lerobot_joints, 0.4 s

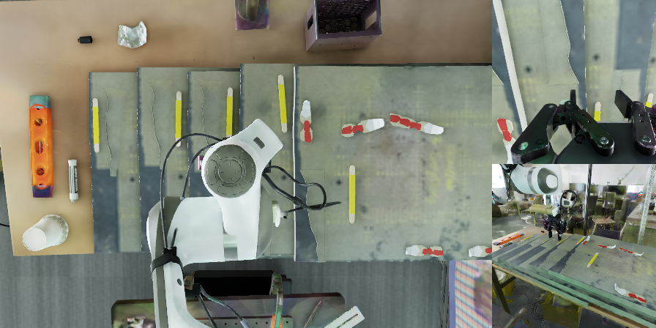R joints 0 14 2 -123 -1 137 5, 558 19 128, -3 -1 -100, 3 100 -1, 60. Camera 614 9 1046, -6 -1 -100, 2 -100 1
{"j1.pos": 0.3, "j2.pos": 14.1, "j3.pos": 1.9, "j4.pos": -123.4, "j5.pos": -1.5, "j6.pos": 136.5, "j7.pos": 4.7, "grip.pos": 68}

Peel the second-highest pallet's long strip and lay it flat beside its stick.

{"j1.pos": -2.6, "j2.pos": 4.0, "j3.pos": 0.8, "j4.pos": -136.6, "j5.pos": 0.3, "j6.pos": 141.2, "j7.pos": -2.6, "grip.pos": 68}
